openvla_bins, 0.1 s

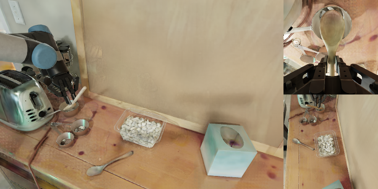R -291 20 724, 37 92 14, 71 -37 59, 16. Camera 547, 4 -82 -57

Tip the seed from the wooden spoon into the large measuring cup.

132 129 123 136 124 134 1
